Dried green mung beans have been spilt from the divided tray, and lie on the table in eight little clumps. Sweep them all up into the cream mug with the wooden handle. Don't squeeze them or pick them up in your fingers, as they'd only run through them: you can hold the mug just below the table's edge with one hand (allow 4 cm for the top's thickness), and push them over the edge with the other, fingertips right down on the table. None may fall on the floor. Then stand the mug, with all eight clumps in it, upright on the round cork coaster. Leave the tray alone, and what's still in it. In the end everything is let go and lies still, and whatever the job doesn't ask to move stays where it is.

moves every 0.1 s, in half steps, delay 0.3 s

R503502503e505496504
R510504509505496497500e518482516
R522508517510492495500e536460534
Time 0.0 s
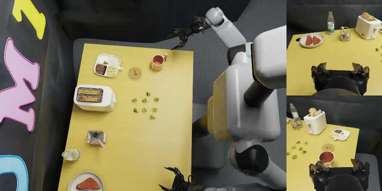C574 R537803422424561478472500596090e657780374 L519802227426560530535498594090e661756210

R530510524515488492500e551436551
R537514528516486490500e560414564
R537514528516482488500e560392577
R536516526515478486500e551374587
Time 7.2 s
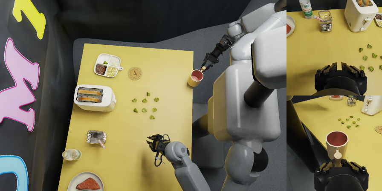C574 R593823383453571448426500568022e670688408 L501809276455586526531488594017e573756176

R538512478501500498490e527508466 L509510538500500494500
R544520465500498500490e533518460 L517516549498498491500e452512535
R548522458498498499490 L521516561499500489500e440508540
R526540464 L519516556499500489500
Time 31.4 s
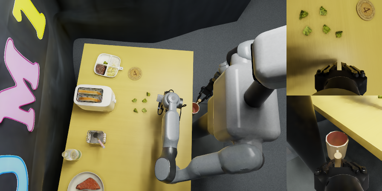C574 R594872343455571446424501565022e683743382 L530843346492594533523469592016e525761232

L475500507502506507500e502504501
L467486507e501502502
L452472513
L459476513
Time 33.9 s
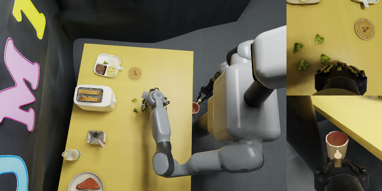C574 R594872343455571446424501565022e683743382 L508848352488593535532470590016e525761238

L566500482495504488500e521524487
L567500485497504489500
L567500485497504489500
L566500482495504488500
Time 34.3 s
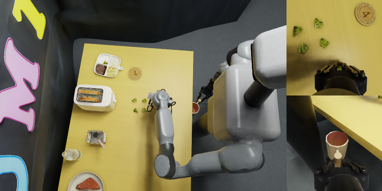C574 R594872343455571446424501565022e683743382 L521848348496595531532472590016e527764236

L565500484495504488500
L565500484495504488500
L566500482495502488500
L566500482495502488500
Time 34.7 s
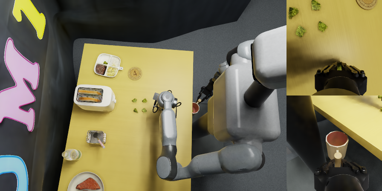C574 R594872343455571446424501565022e683743382 L534848345504596528532472590016e529766234

L566500482495504488500
L563500484495504490500
L564500482495504490500
L568498483495504488500
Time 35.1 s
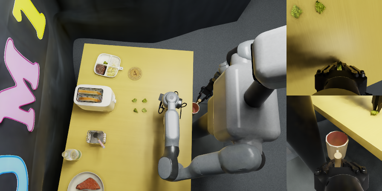C574 R594872343455571446424501565022e683743382 L547848342513596525532472591016e531768233

L566498482495502488500
L566500482495502488500
L566500482495504488500
L566500482495504488500e501502504
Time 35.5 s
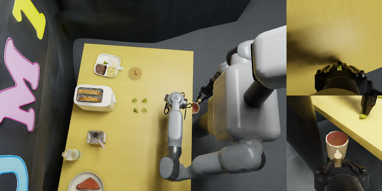C574 R594872343455571446424501565022e683743382 L560848338521596520532473591016e532770233

L566500482495504488500e498500506
L555500485497504491500
L547498489498502493500
L529494494
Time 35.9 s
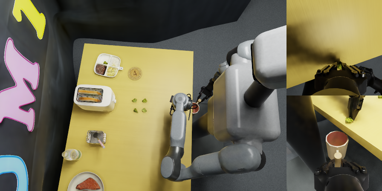C574 R594872343455571446424501565022e683743382 L573849334530594516532474591016e534772233

L513488500
L474478505499498502500e478478504
L443470510500496506500e468466501
L438474511502496509500
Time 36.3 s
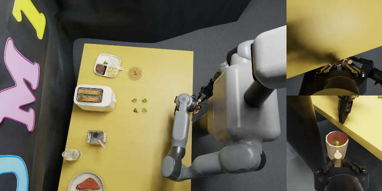C574 R594872343455571446424501565022e683743382 L581848332534593514532474591016e534772233

L441488509502494509500
L433496507503492511500
L420500509502490515500
L446500507501494511500
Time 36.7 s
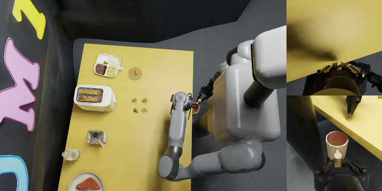C574 R594872343455571446424501565022e683743382 L572843333531594515531475592016e530768233

L448500507502494509500
L434500509501492511500
L417500510502488515500
L445500508501492511500
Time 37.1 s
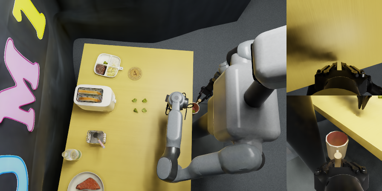C574 R594872343455571446424501565022e683743382 L559843335522596517528477593016e528765232

L448500505502494509500e485478500
L433500509503492511500e483476501
L420500509502490515500
L446502505501492511500
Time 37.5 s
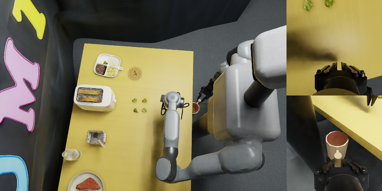C574 R594872343455571446424501565022e683743382 L548843336515597519525478594016e527763232

L448500507502492509500
L434500509502492513500
L417500510502490515500
L448498507502494509500
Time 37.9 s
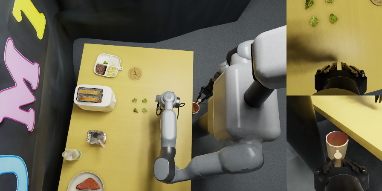C574 R594872343455571446424501565022e683743382 L537843337506598520522479595016e524760232

L448498507502492509500
L441498509503492511500
L436498510503492511500
L450498508502494509500
